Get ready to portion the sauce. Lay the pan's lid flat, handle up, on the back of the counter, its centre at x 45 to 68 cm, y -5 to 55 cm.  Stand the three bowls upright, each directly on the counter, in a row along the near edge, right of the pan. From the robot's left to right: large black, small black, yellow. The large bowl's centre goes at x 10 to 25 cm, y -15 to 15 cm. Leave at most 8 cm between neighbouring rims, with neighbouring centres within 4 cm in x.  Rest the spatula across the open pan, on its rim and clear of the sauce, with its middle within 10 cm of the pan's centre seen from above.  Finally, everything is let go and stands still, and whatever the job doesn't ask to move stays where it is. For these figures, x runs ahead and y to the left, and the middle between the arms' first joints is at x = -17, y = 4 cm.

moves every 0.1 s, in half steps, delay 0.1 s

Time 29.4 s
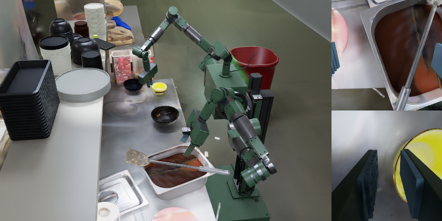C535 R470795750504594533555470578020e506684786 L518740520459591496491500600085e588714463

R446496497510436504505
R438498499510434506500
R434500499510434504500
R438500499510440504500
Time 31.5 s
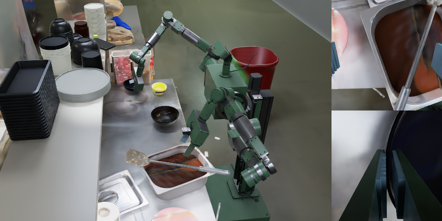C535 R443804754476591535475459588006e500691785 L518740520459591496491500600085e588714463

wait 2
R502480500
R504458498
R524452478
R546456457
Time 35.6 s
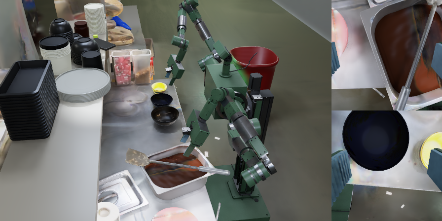C535 R503764719464593511471478593073e532665785 L518740520459591496491500600085e588714463

R504442540482512504510
R502470520492506502500
R500492504
hold
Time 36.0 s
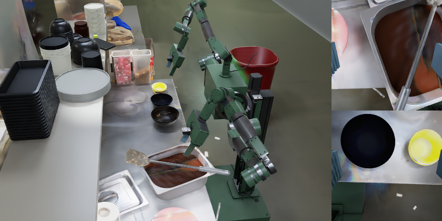C535 R504753727462592505479487597086e546671803 L518740520459591496491500600085e588714463

hold
hold
hold
hold
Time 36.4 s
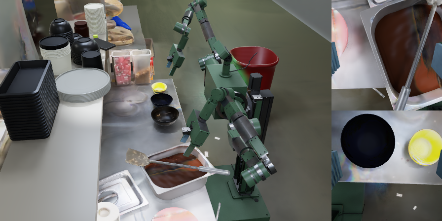C535 R504753727462592505479487597086e546671803 L518740520459591496491500600085e588714463

hold
hold
hold
hold
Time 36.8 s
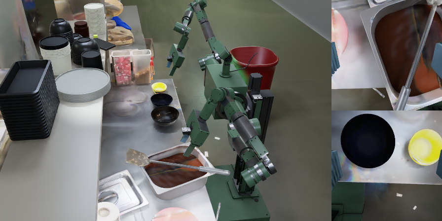C535 R504753727462592505479487597086e546671803 L518740520459591496491500600085e588714463

hold
hold
hold
hold
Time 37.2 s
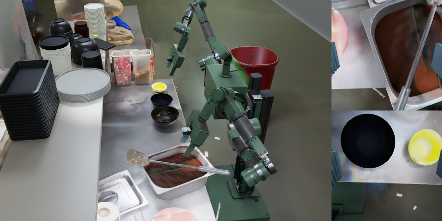C535 R504753727462592505479487597086e546671803 L518740520459591496491500600085e588714463

done
